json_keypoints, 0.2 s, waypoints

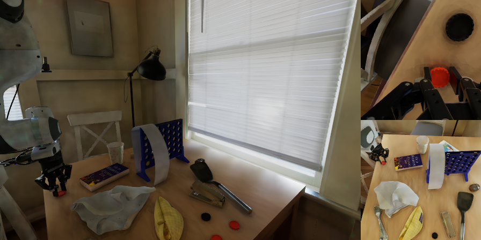R 295 297 13, 4 -10 -99, 92 40 -1, 31. Camera 181 -517 461, 69 69 -23, 70 -71 -1
{"arm": {"points": [290.1, 309.1, 132.5, 271.4, 286.9, 13.4, 317.7, 307.1, 13.0]}}

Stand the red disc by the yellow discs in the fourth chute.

{"arm": {"points": [289.9, 308.8, 135.0, 285.1, 292.7, 15.8, 303.5, 300.7, 15.6]}}
